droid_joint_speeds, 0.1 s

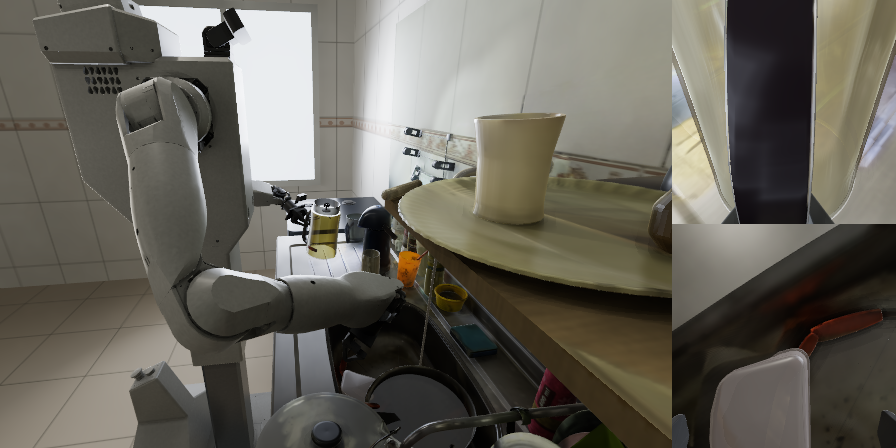R joints -21 -49 51 89 20 30 81, 408 -241 159, -36 26 -90, 56 83 2, 89. L joints -42 31 29 -104 17 2 59, 326 443 275, 61 -62 -49, -71 -70 0, 24. Camera 260 -955 784, 13 93 -34, 99 -14 0

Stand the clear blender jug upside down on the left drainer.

[-0.01, 0.05, 0.03, -0.10, 0.01, 0.05, 0.04, 0.00, 0.04, -0.07, -0.01, 0.06, -0.04, -0.02, 0.00, 1.00]
